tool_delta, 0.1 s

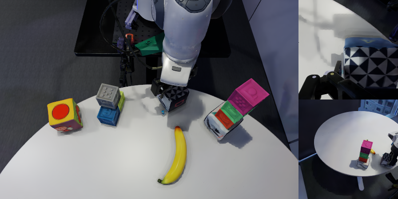R 75 554 315, 0 100 1, 86 0 51, 88. Camera 615, 0 89 45, 100 0 0

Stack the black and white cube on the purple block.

R494499508500498501501
